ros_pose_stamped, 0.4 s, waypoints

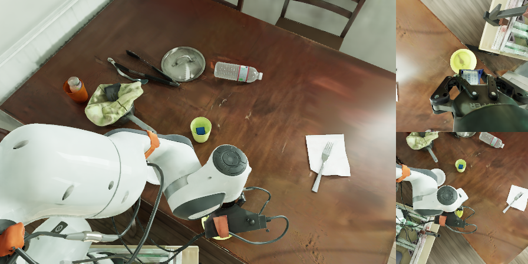R 365 173 145, -2 -8 -100, -98 -20 3, 57. Camera 317 -4 1011, -1 45 -89, 100 1 -1
pose: {position: {x: 0.3651, y: 0.1730, z: 0.1453}, orientation: {x: 0.773, y: -0.633, z: 0.020, w: 0.038}}
gripper: {position: 0.0567}

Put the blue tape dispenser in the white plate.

pose: {position: {x: 0.2470, y: 0.2718, z: 0.1353}, orientation: {x: 0.823, y: -0.561, z: -0.075, w: -0.044}}
gripper: {position: 0.0170}
